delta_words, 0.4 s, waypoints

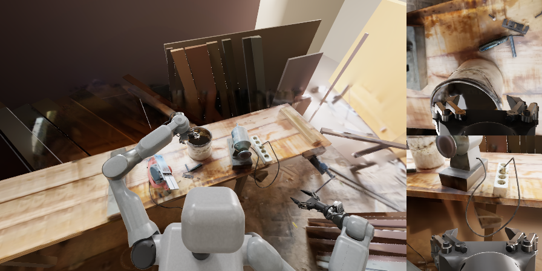R 542 1003 380, -40 58 70, 87 0 50, 89. L -95 883 694, 15 94 29, -96 21 -16, 89. Camera 1144, -1 76 65, 100 2 0

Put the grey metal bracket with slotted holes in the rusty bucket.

L left 28 down 73 near 90 tipnear 4 cw 11 tipleft 6 open 1
